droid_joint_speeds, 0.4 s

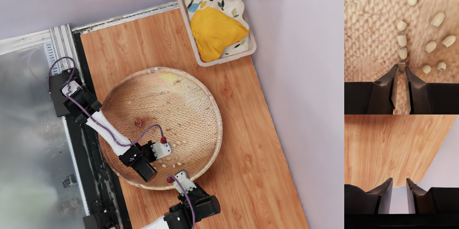R joints 6 92 90 -62 -12 -102, 390 -264 224, 40 26 -88, 84 28 46, 23. L joints -64 120 85 -44 -27 -66, 228 -45 25, 46 6 -89, 10 -99 -2, 12. Camera 282 -125 1493, 6 14 -99, 96 -28 2

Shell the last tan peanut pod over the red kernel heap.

[0.00, -0.01, -0.01, 0.00, 0.00, 0.00, 0.74, -0.01, -0.02, 0.02, -0.08, 0.01, 0.00, 0.69]
